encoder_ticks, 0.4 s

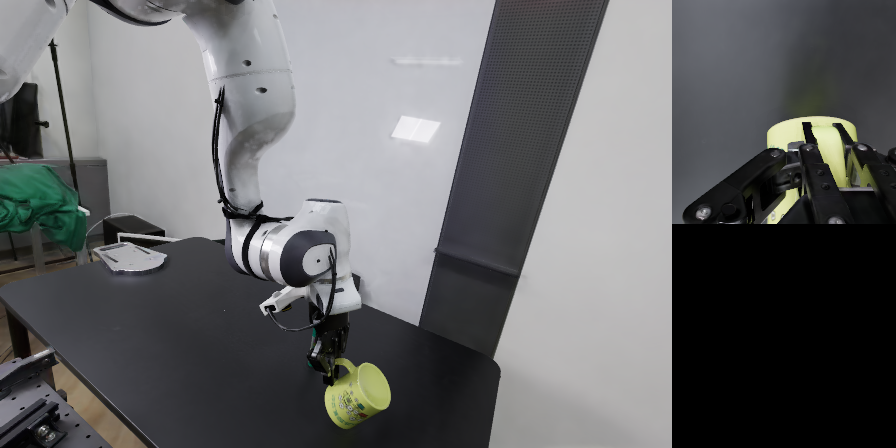R joints 6 32 -20 -137 0 170 76, 471 -159 104, 0 -18 -98, 100 5 -1, 18. Camera -14 -370 573, 85 43 -29, 48 -87 13
2120,2414,1826,491,2052,3982,2915,18

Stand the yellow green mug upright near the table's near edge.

1769,2368,2073,589,2267,3782,2643,0
